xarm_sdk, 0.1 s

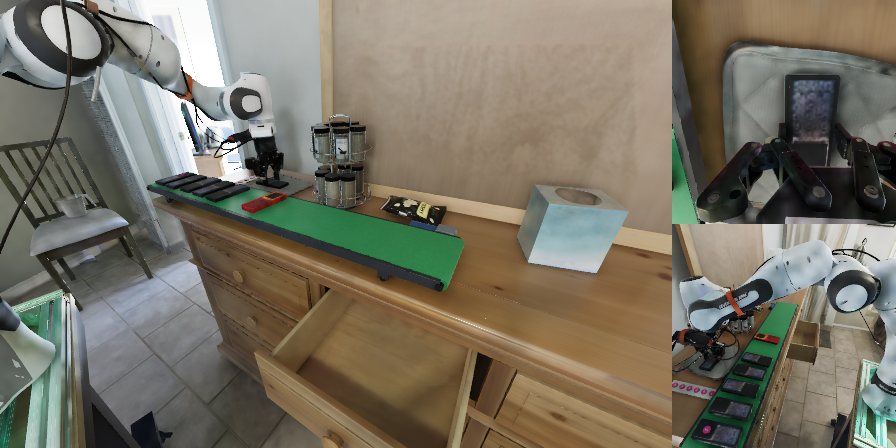R 706 250 24, 0 0 -100, 97 24 0, 53. Camera 250 -611 335, 59 66 -47, 73 -68 -4
arm.set_servo_cartesian([705.9, 249.6, 24.2, 179.7, 0.0, 103.9])
arm.set_gripper_position(516)

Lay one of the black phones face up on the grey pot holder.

arm.set_servo_cartesian([703.8, 248.7, 22.2, 180.1, 0.0, 104.0])
arm.set_gripper_position(178)
